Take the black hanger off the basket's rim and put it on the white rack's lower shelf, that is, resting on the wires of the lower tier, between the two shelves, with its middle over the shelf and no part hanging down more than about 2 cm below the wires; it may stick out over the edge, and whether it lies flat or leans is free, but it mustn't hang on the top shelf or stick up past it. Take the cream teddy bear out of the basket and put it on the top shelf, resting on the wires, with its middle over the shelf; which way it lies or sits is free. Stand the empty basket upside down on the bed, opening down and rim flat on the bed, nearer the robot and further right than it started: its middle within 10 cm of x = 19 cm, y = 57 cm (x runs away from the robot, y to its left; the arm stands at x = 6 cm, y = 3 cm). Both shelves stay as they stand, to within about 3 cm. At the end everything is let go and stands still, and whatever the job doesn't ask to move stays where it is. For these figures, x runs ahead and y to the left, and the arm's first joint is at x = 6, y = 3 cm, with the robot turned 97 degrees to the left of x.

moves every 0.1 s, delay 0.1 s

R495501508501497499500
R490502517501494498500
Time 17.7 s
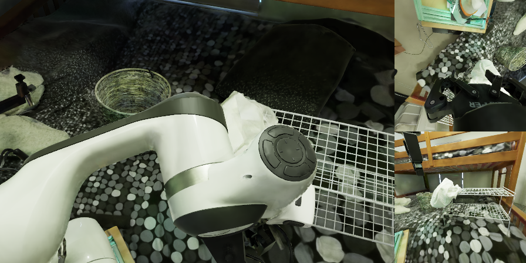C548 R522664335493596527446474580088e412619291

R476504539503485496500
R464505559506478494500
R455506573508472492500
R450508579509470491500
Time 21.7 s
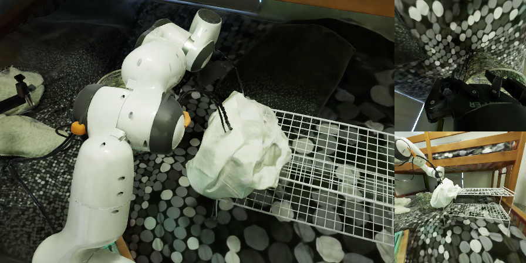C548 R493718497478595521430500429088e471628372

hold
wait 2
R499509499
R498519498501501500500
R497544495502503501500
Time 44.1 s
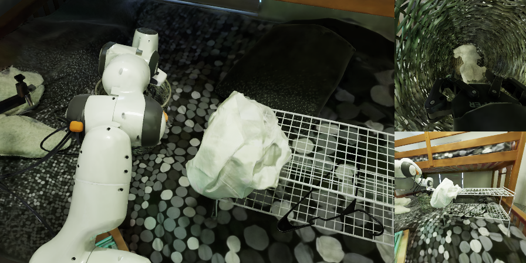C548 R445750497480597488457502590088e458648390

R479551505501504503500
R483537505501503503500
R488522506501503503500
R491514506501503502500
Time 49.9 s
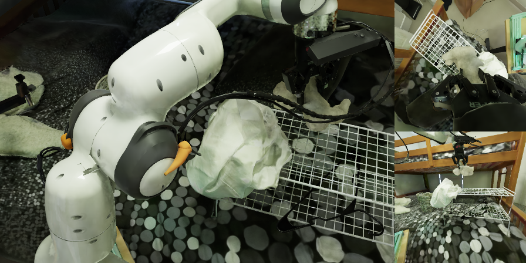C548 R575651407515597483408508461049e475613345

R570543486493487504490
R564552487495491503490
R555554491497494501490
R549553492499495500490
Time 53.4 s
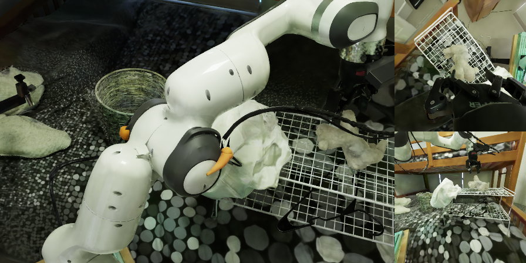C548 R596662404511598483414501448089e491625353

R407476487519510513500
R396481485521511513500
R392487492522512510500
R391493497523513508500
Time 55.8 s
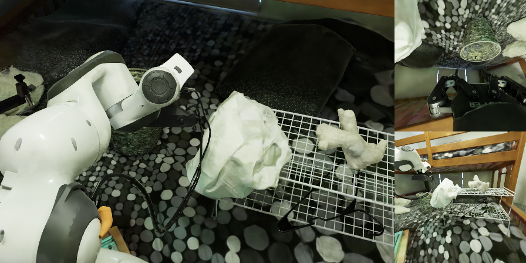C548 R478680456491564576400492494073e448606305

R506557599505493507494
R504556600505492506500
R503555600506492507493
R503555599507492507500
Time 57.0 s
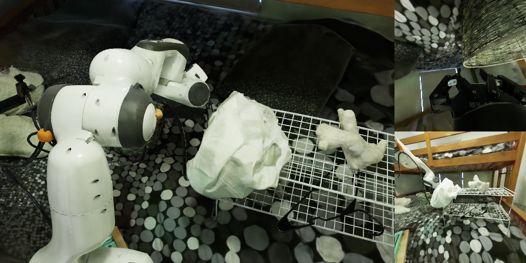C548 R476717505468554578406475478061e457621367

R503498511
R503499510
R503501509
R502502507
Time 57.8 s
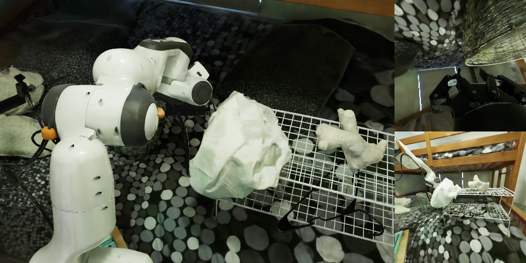C548 R477716509466552579406476475061e458623369

R499498498
R499499498
R499499498
R499499498
R499499498
R499499498
R499499498
R499499498
R499499498
R499499498
R499499498
R500499498
R500499498
R500503499
R499508500
R498518504500500501491
R497527508500500500491
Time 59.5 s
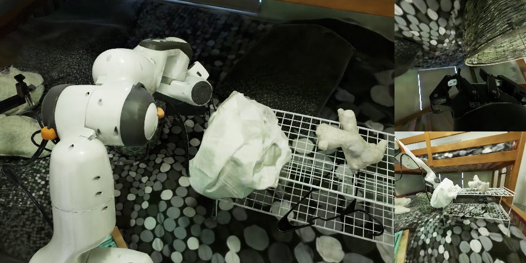C548 R477716509466551579406476476060e458623369

R497532511500500500489
R497535513
R498528514500499500494
R500520515
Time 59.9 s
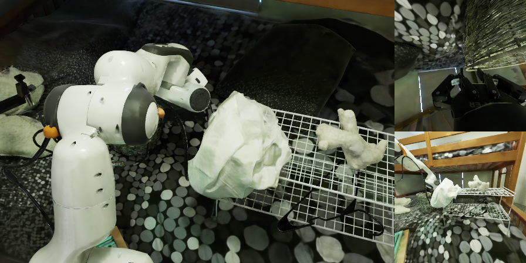C548 R476723509466552579406475476047e458625371

R501512515
R502508513
R502506512
R502506511
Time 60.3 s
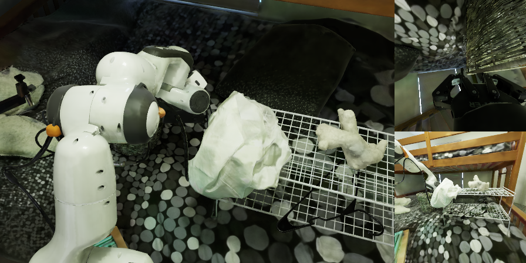C548 R475726510466552579406475476045e458627374

R502506511501500500460
R501507510501500500460
R501507509500500500460
R502506507500500500469
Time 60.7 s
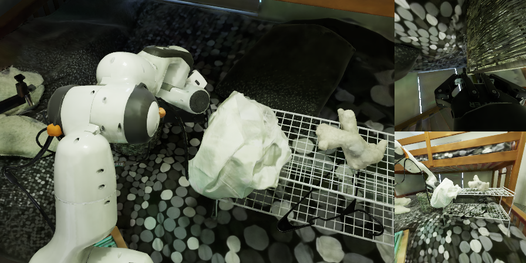C548 R475727511466551579406475476027e458627374

R502503504500500500479
R501502501500500500488
R500501500500500500488
R500501499499500499488
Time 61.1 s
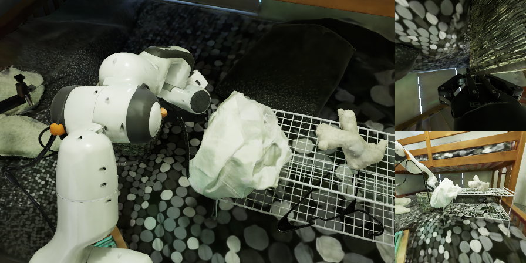C548 R476727513466551579406475476013e459629376

hold
R499492499
R499482499
R496470499500502504490
R494460499501505509490
R488466497502509519490
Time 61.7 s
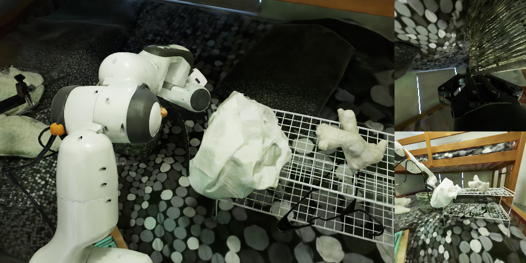C548 R475725514465550579406475475012e459629375

R482475495503512527490
R477486493504513534490
R474494491504512537490
R475499491503510539490
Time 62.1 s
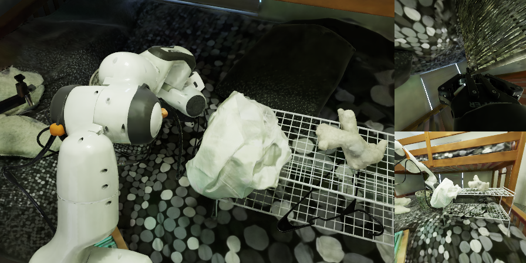C548 R471722515464539585412456483012e459628375

R476502493502509539490
R477506494500506540490
R477509495499504541490
R478513496498501541490
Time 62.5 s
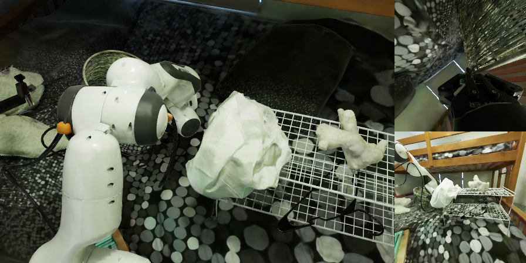C548 R463727514460524588431429488012e462631377

R478516497497499542490
R478518497497497542490
R479517498496496543490
R479513499495495542490
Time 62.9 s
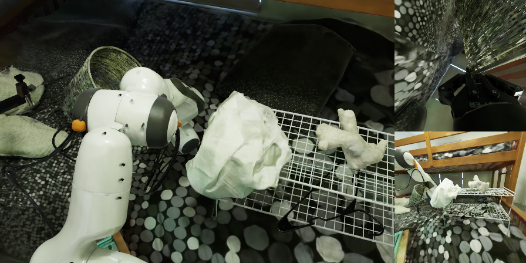C548 R457735513453512587457410489012e466637382

R480509500495495542490
R479503498493493541490
R479498495492491541490
R479491491491489540490
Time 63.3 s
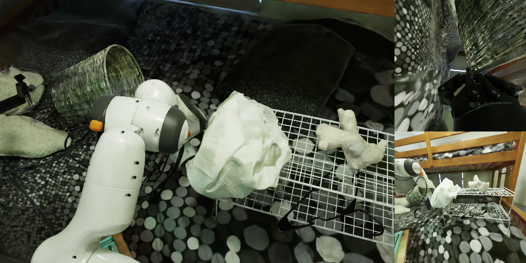C548 R450743511448495585497400492012e472648387

R478486487490487540490
R478481483489485539490
R477479481489484538490
R477478478488483537490
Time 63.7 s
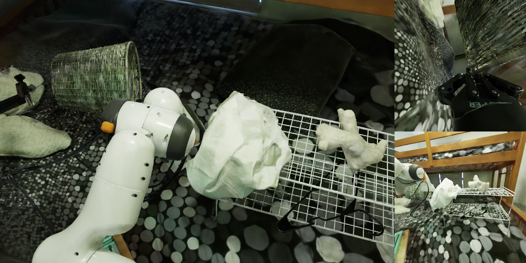C548 R444742509445482581533406501012e476654389

R476480474487482536490
R475483469486482534490
R475486463484481533490
R474489458483481530490
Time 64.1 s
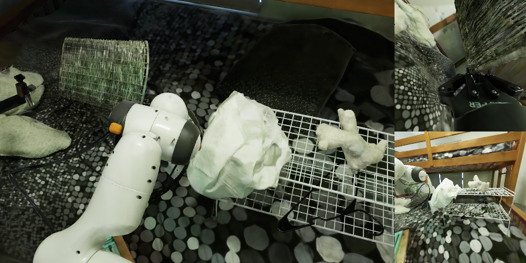C548 R439740504442472576559421517012e479657389

R474491453482480528490
R473494449480480525490
R473496445479479522490
R473497442478479521490
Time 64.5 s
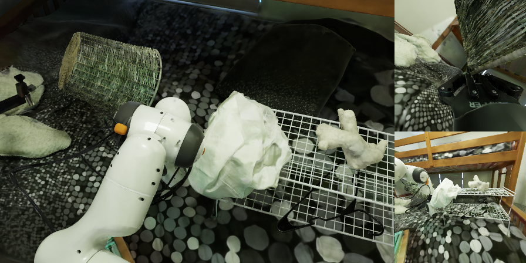C548 R432741494437469571572442538012e481658388

R473496440478478520490
R474494439477478519490
R475493438477478517490
R476494438477479516490
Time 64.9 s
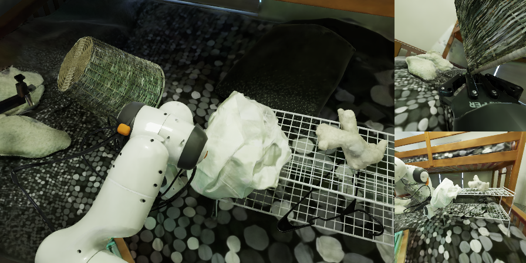C548 R425746480431470566572464559012e483657387

R477495438476479514490
R480498438476479512490
R482501438476479511490
R485505438476479508490
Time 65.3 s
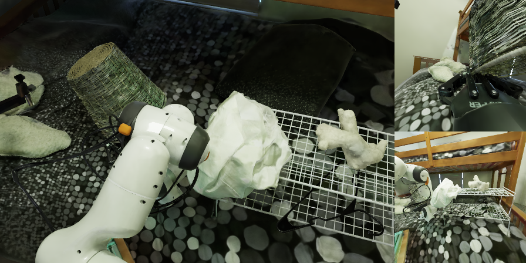C548 R419749468425472560565485574011e484656386

R486507439476479506490
R488510440475480504490
R488513441475480502490
R500500500500500500490
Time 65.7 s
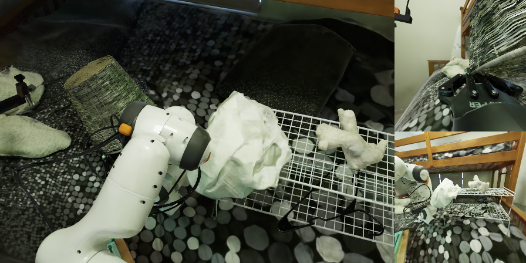C548 R415754456418477553554503584011e485656386

R500500500500500500490
R505491514504504500490
R504491512504503500490
R501493505
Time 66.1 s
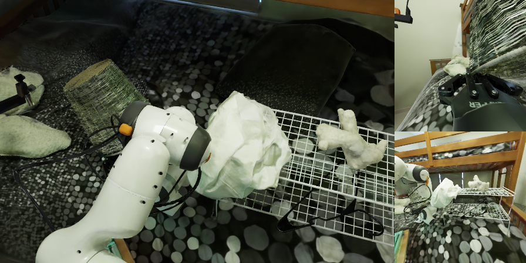C548 R415756456418479553553505585011e485656385

R499495500
R498495498
R498495497
R497496497
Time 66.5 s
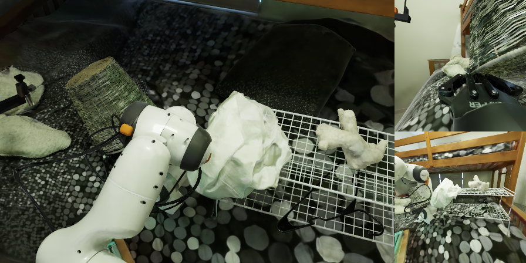C548 R416755457418478553554503584011e485656385

R497496497
R497496497
R496496495499498501490
R495496493497497501490
R494497490495495501490
R493498487493494501490
R493498484491493501490
R492499482489492500490
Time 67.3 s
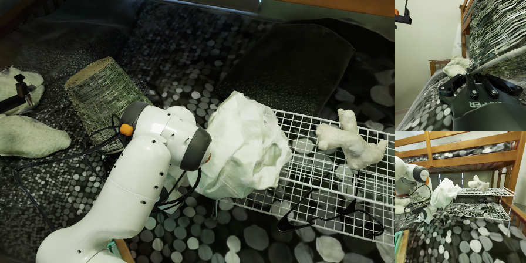C548 R415755456418478552553506585011e485656385

R491499480489492499490
R491498479489492499490
R491497479490492498490
R492497479490492498490
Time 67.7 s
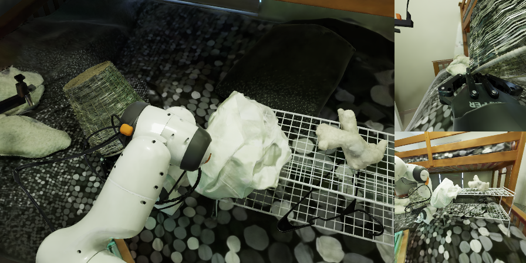C548 R413756454416479551549512586011e485656385

R493497479491492497490
R494497479491492497490
R495498479492492496490
R496499479492493496490
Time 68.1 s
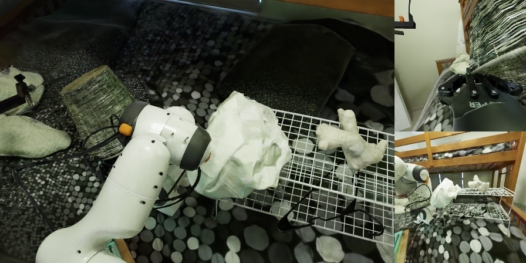C548 R412757451414482548545517588011e485655385

R496500478492493496490
R496503476492493496490
R496505475491493496490
R496507474491492496490
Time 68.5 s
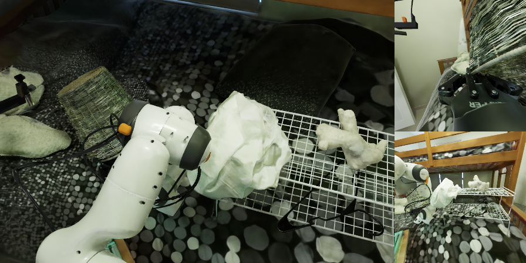C548 R411757449413482546543518588011e485655385

R496508473490492496490
R495509472490492496490
R495510472489492496490
R495511472489492496490
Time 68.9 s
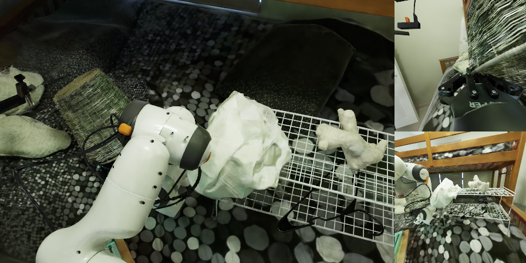C548 R411758446412483544541519589011e485655385

R495510474489492496490
R495511474489492495490
R494512473489492495490
R494512472489492495490
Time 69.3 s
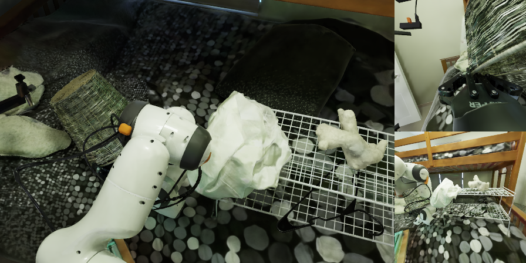C548 R411759444411484543540520590011e485655385

R493513472489492495490
R493514472488492495490
R493513474489492495490
R494512475489492495490
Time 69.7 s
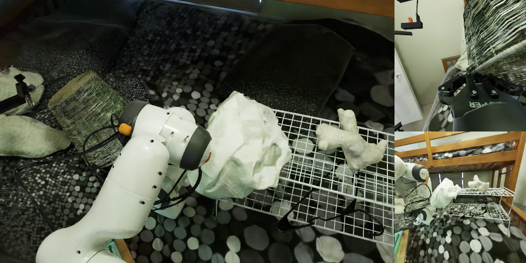C548 R411759443411484542539521590011e485655385

R494512476489493495490
R494512477489493495490
R494511477489493495490
R494510480491494496490
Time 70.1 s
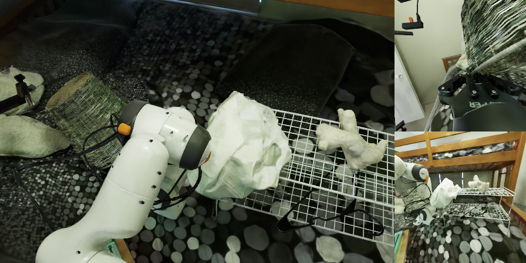C548 R410760441410486541537522590011e485654385

R495509484492495496490
R497507489493496497490
R499506493495498498490
R501504497497499499490
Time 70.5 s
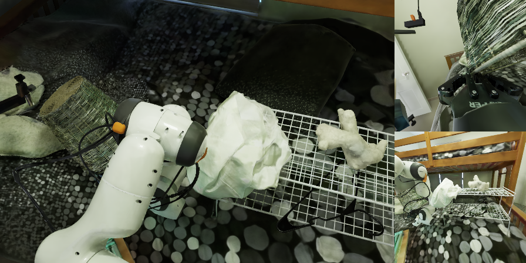C548 R409762437408490537534526590012e482652385

R501503499
R502503500
R501502500
R501502501
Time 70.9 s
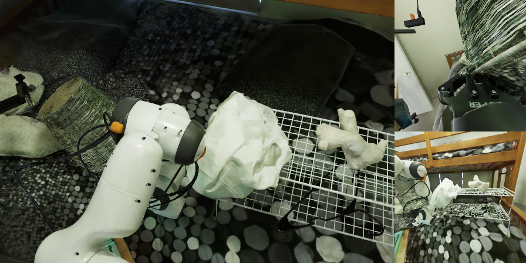C548 R409762437407492537533528590012e482651385

R501502501
R501502501
R500504497497499500526
R499507494495498499526
R496512485490496497526
R495509483488496497517
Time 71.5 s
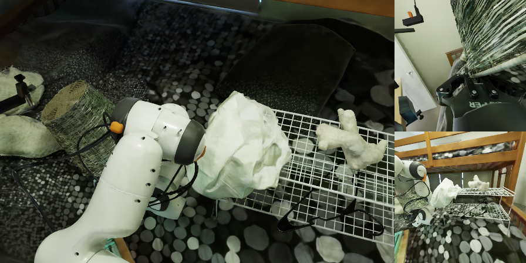C548 R409765435407495535532532589022e482651385

R495505483487495496507
R495500485487495496500
R497492488487496494500
R498487491487497493500
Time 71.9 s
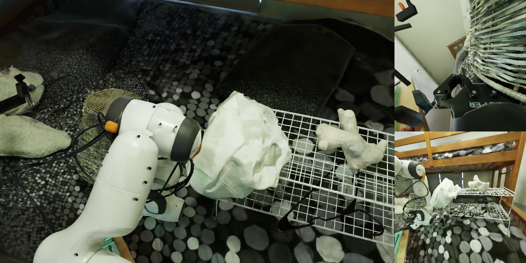C548 R406773426404508528529548583038e478649385

R500482493488498492500
R500479494488499491500
R502474492491501490500
R504470489494504489500
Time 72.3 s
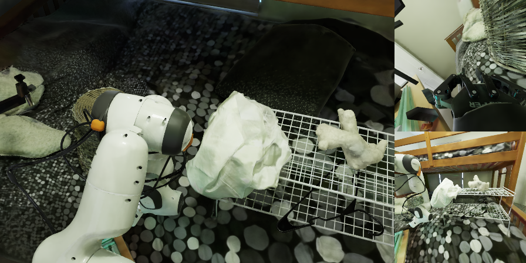C548 R406774421405523522532559575038e473641382

R508462485499508487518
R511456482503511485518
R512453481506513485525
R511451480508513485516
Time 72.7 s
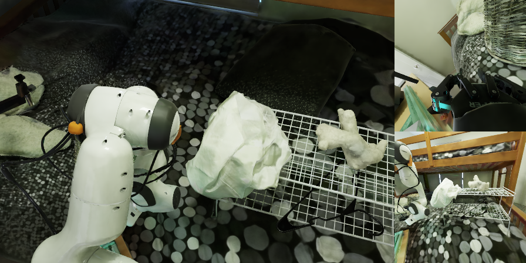C548 R409770415411539525544558568055e466628372

R508456485509510489511
R505462490510507492500
R502471499510504496500
R499479505509503498500
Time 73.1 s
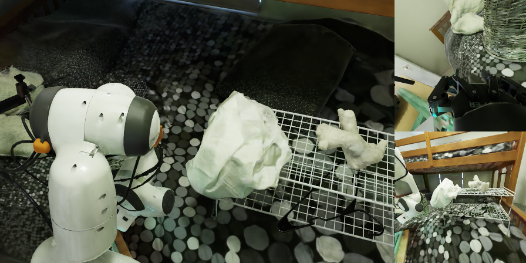C548 R413761408419549532557551564071e460615357

R497485510508502500500
R495488511507501501500
R494489512507501501500
R494489513507501502500
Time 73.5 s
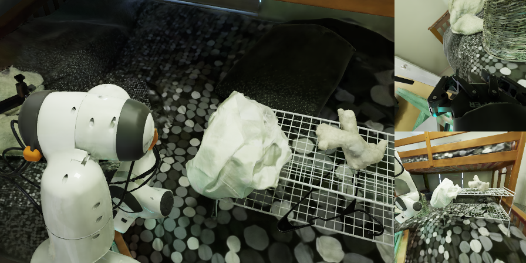C548 R413759407421551534559549564071e458612352

R495489512507500501500
R497491509506500502500
R498493507504500502500
R500496505502501502500
